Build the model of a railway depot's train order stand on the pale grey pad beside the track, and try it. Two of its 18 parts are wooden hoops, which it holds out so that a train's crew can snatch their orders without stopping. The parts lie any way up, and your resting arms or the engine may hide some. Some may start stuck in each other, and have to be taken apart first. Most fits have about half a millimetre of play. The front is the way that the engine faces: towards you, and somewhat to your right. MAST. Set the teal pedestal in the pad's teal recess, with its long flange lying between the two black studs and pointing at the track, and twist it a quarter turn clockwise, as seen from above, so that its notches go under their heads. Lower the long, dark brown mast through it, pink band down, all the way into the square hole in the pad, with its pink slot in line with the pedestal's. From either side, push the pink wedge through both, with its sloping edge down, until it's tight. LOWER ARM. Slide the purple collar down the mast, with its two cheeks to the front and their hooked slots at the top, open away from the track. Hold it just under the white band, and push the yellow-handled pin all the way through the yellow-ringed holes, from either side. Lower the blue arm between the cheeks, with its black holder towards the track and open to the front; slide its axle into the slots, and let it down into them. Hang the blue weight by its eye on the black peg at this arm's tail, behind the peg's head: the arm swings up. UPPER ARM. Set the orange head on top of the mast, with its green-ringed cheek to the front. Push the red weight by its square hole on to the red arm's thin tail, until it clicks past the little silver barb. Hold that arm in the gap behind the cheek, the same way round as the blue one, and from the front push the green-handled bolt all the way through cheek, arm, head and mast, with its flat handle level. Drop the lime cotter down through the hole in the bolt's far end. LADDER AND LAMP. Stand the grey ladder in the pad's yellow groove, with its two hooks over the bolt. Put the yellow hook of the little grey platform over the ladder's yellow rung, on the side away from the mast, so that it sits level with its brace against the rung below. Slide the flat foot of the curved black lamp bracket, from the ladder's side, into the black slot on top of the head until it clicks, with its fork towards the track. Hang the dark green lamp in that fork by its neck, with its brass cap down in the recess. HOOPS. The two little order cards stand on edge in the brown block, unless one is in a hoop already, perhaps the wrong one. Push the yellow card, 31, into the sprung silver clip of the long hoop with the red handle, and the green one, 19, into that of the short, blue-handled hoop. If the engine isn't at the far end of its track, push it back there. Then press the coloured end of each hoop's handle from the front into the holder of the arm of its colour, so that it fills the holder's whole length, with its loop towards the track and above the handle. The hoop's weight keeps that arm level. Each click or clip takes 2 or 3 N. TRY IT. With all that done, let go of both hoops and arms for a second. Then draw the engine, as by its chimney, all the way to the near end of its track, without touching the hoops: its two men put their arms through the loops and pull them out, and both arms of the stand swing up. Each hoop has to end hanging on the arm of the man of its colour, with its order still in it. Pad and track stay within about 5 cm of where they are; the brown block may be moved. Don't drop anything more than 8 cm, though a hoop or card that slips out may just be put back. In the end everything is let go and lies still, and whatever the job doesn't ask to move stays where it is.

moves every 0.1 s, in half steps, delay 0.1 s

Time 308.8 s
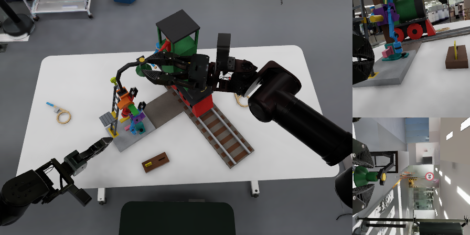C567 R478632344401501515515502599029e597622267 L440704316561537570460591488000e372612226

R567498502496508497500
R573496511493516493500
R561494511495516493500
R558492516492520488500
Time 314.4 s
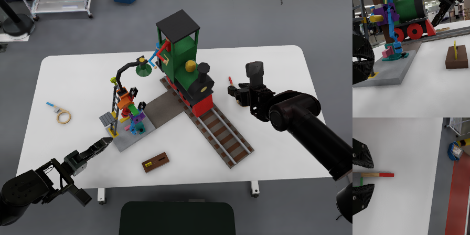C567 R561712376487571569598497522029e599629260 L440704316561537570460591488000e372612226

R496500501
hold
hold
hold
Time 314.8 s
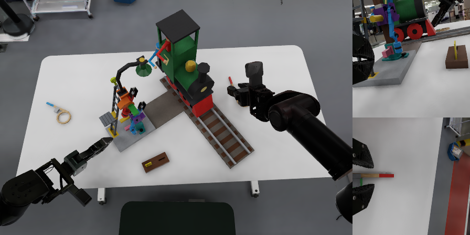C567 R560712376486571569598497522029e598629260 L440704316561537570460591488000e372612226

R496508509500500500493
R495514515500500500493
R495514515500500500494
R495512513
R498508508
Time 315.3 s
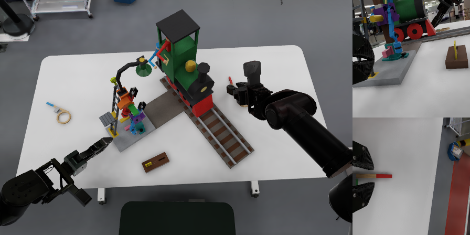C567 R560714379486571570598497522024e596630262 L440704316561537570460591488000e372612226

R496508507
R498508510
R496510509
R498510510
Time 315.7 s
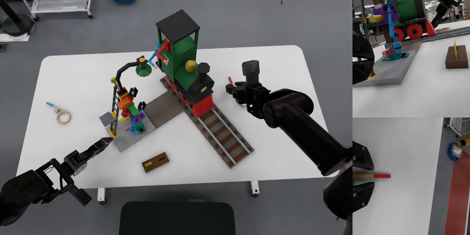C567 R559716381486571570598497522023e593630264 L440704316561537570460591488000e372612226

R499506506
hold
hold
hold
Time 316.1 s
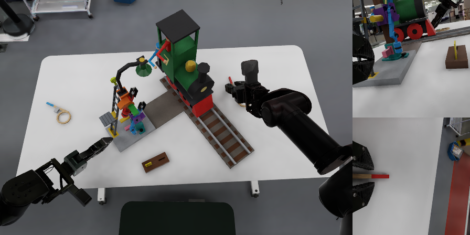C567 R559717382486570570598497522023e591631265 L440704316561537570460591488000e372612226

hold
R500500500500500500477
R500500500500500500477
R500500500500500500484
R500502498498500500493
